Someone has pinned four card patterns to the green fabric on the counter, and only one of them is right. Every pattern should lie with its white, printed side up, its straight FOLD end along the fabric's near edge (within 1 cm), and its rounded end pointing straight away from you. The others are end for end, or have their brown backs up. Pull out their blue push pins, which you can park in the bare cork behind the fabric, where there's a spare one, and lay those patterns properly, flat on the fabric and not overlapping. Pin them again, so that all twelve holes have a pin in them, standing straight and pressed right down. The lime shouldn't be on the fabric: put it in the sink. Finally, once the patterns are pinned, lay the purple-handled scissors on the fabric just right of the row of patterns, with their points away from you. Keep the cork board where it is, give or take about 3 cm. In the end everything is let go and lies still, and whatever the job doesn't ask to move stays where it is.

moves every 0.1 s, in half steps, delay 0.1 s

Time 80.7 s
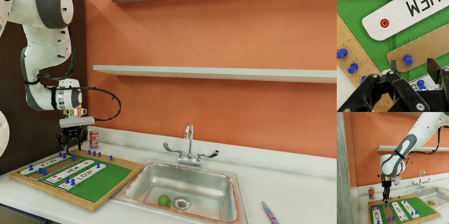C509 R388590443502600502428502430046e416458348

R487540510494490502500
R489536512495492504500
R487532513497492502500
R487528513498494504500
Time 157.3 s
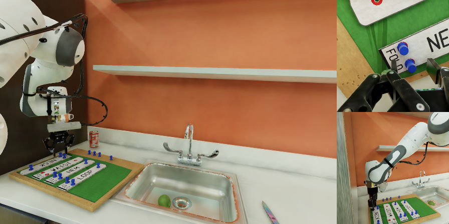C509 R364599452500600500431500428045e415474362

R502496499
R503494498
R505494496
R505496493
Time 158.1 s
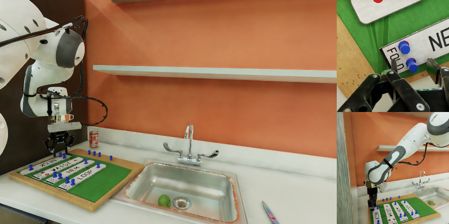C509 R364599453500600500431500427045e415475363

R502496496
R502496496500500500460
R502496496500500500460
R502498496500500500460
R502500496500500500466
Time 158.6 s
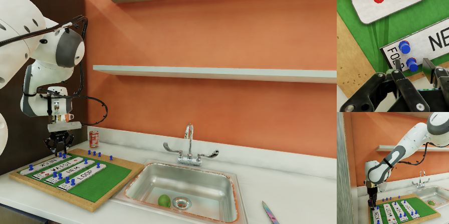C509 R364599453501600500431500427029e415475363

R501502494498500501475
R500502497498500501483
R500502497498500501487
R500502497498500501487
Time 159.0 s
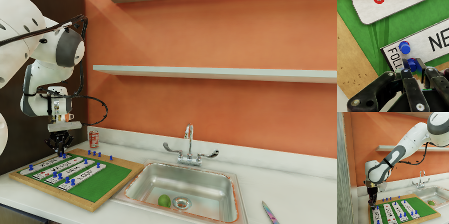C509 R364599453501600500432500427012e415475363

R500502497498500501487
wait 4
R500488497
R499474496
R499458496
R498442497
R496436498
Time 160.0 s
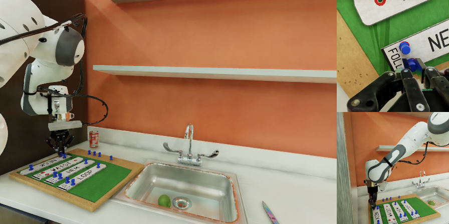C509 R365597453501600499432500427012e415473362

R494434499
R508442494
R523450487
R549466478502500503490
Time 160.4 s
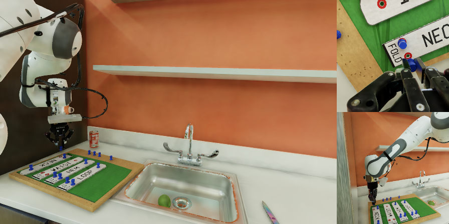C509 R365589452501600499432500427012e415469359

R570478469
R581486466
R579492468507500505490
R568494474509500505490
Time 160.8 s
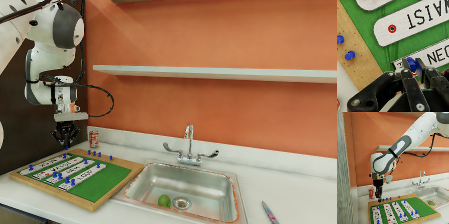C509 R379587447502600497431499427012e420463354

R555494476509498505490
R530492486509498505490
R511502494509498505490
R495512504509500505490
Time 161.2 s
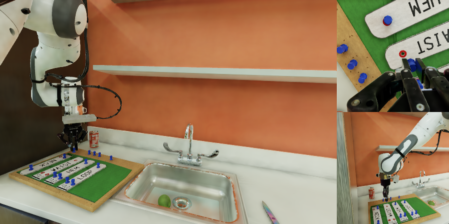C509 R388587443502600497431500427012e423460350

R491520507508500507490
R490514513509500505490
R491516520509500505490
R489516524508500504490
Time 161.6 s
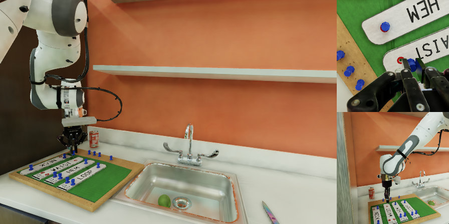C509 R389590440502600497431499427012e424459350

R487518526508500504490
R486520527508500504490
R484522528508500504490
R485524530508498504490
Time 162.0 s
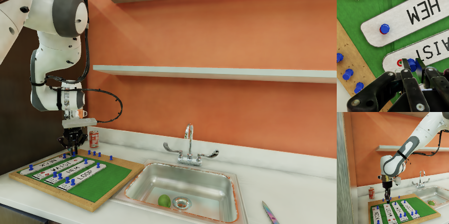C509 R389591440501600497431499427012e424460350

R485520530510498503490
R484514531510498503490
R485510532510498503490
R487506531510498503490
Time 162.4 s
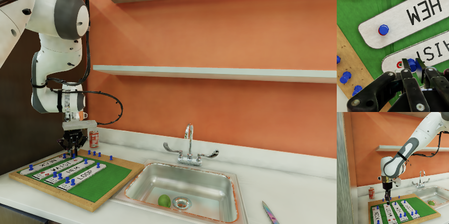C509 R389593440501600496431498428012e424461351

R487506531511498501490
R487506531511498501490
R489506524508498501490
R491506517
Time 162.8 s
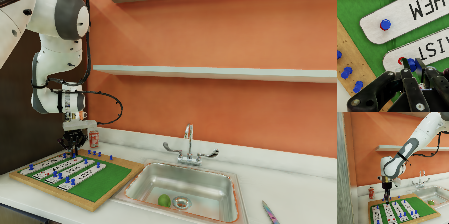C509 R388594442500600499432500427012e424461351

R496502514
R497500510
R499498506
hold
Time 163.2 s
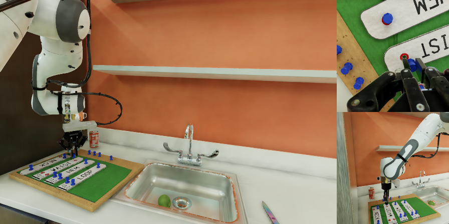C509 R387594443500600501432501426012e424462352

hold
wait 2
R504500499
R507500502
R508502504
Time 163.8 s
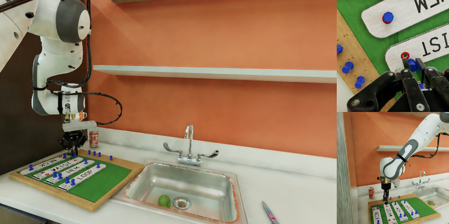C509 R387594444500600502432501427012e424462353

R509502505
R505502503
R504502502
hold
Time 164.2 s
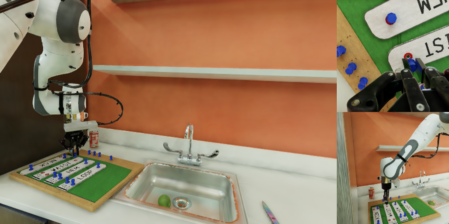C509 R388594445500600502431501427012e424462353

R502502499
R502504499
hold
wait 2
R503502500
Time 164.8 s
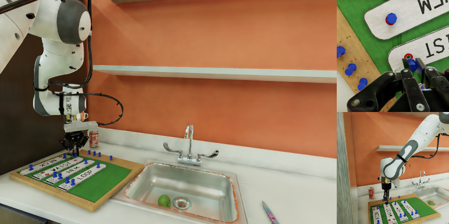C509 R388595445500600501431501427012e425463353

R503502500
R502502499
R500502500
R500502500
R500502500
R500504500
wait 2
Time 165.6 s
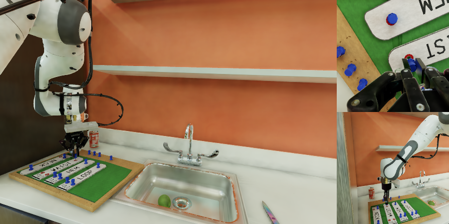C509 R388596445500600501432501427012e425463354

hold
R500504500
R500508500
R500514500
R500518503
R498518504
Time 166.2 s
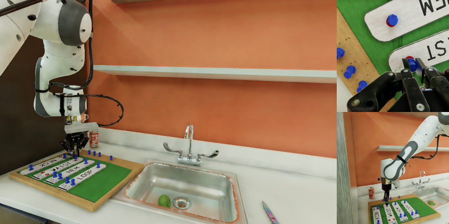C509 R389597444500600501432500427012e425463354

R497520505
R497522505
R497522505
R497518505
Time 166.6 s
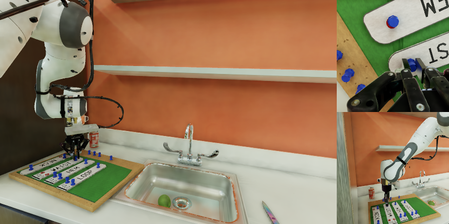C509 R389599444500600500432500426012e425464355

R497518505
R497518505
R497518505
R497518505
R497518505
R497518505
R497518505
R497518505
R497518505
R497518505
R497518505
R497518505
R497518502
R498520501507502502490
R502520499510502503490
R502522496510502503490
R503522495510504503490
R503522495507504502490
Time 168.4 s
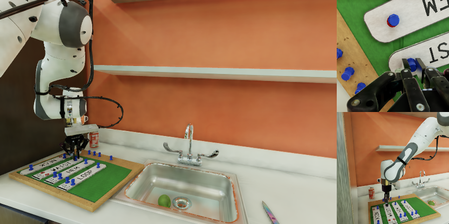C509 R389599444500600502433502426012e425464355

R503522495507504502490
R503522495504506502490
R503522495504506502490
R503522495504506502490
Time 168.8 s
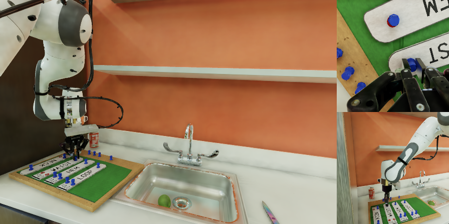C509 R389599444500600503433502426012e425464354

R503522495504506502490
R503522495504504502490
R503522495504504502490
R503522495504504502490
R503522495504504502490
R503522495504504502490
R503522495504504502490
R502510496504504502490
R502500499504504502490
R502500499504504502533
R502500499504504502533
R502500499504504502533
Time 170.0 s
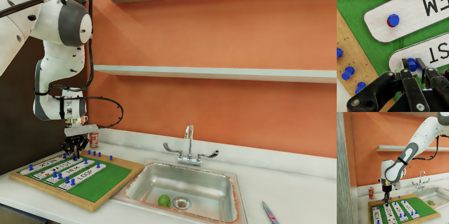C509 R389599445500600504433503426021e425464354

R499500496503504500525
R499500493501504502517
R498500491500504500508
R499498493
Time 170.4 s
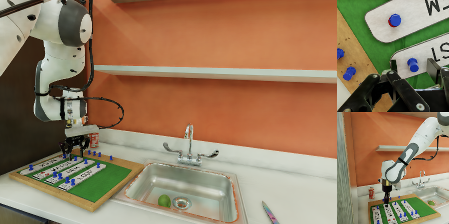C509 R389599445499600505432503427046e425464354

R499496496
R500494497
R502494499
R502494499
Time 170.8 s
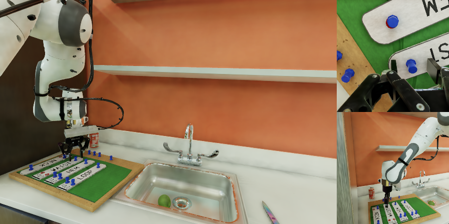C509 R389599444499600505431503427046e425464354

R502494499
R500496497
R500482497
R500466497
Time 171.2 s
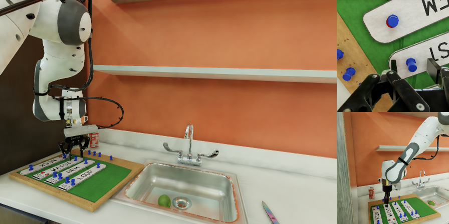C509 R389599444499600505432503427046e424463354

R477452506
R449444510494500499500
R422456514490500500500
R407472521487500500500
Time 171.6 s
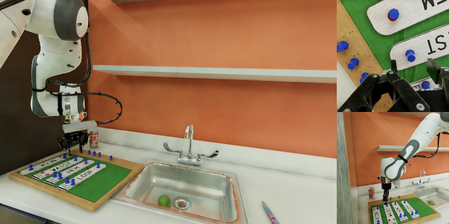C509 R385592446501600507432505427046e422461352

R411488523486502501500
R426514523487502503500
R443532522485502504500
R463540522488502504500
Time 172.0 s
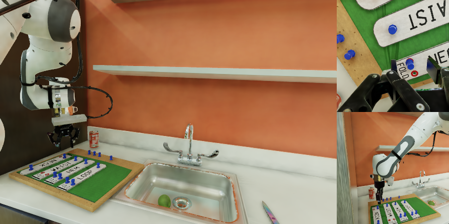C509 R373589448502600504433505426046e418463353

R479544519488502504500
R490542516491502505500
R496538511491502502500
R497534510494502502500
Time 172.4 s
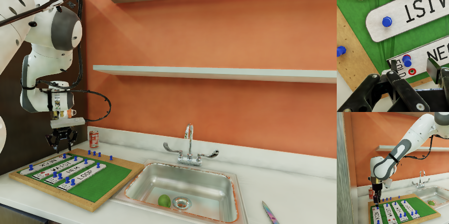C509 R372593448501600502432502427046e417466356

R495530509494502502500
R493530511
R493530513
R491530515
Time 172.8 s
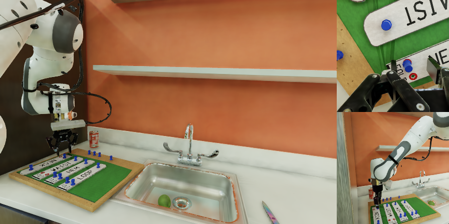C509 R372596448501600501432501427046e417467358

R492526516
R492522516
R492518516
R492516516
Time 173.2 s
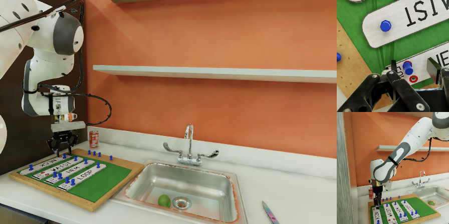C509 R372597448501600500432501427046e417468358

R492514516
R492514516
R493514513
R495512509
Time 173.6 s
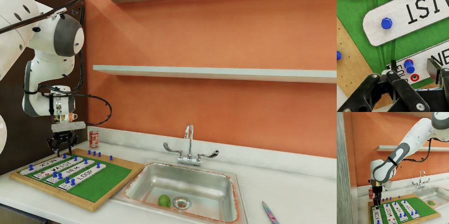C509 R371598449501600500431500427046e417470359

R498506504
R500500500
R500496497
R502494496
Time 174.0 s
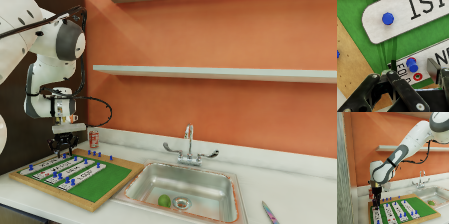C509 R371600450500600500431500428046e417471361

R501494494
R502496493
R502496493
R503496495
R502496496
R502494496
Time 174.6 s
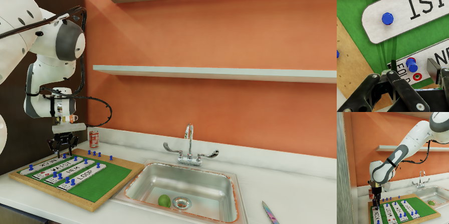C509 R371600450500600499431500427046e417471361

R502494496
R500494497500500500460
R500496497500500500460
R500498497500500500460
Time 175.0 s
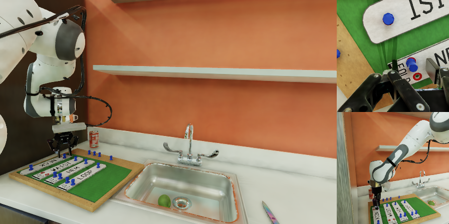C509 R371599450500600499431500427034e417471360

R499500496500500500466
R499502496500500500474
R499502496500500500483
R499502496500500500487
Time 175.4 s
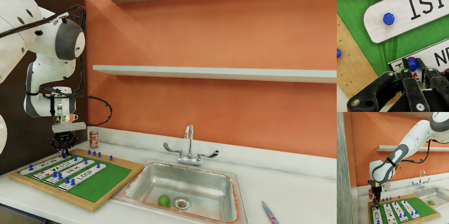C509 R371599450500600499431500427012e417471360

R499502496500500500487
R499502496500500500487
R499502496
R499502496
R499502496
R499502496
R499488496
R499474496
R499458496
R499446496
R498438497
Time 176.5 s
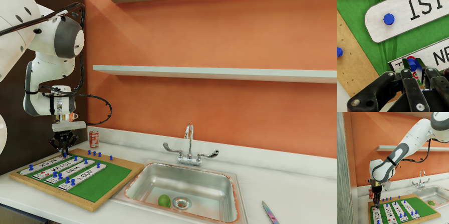C509 R371597450501600500432501427012e416469359

R500436500
R507444492
R512452480
R517468453
